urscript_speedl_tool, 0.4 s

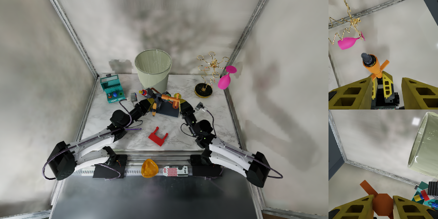R 106 616 421, -42 -27 87, 8 94 33, 18. L -45 603 410, 77 -26 59, -1 -92 -39, 29. Camera 952, 2 86 51, 100 -2 0

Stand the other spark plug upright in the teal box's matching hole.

speedl(in_tool([0.000, 0.005, 0.001, -0.01, 0.00, -0.01]), a=5) # right
rq_move(255) # right
speedl(in_tool([-0.002, -0.008, 0.005, 0.04, 0.00, 0.01]), a=5) # left
rq_move(174) # left
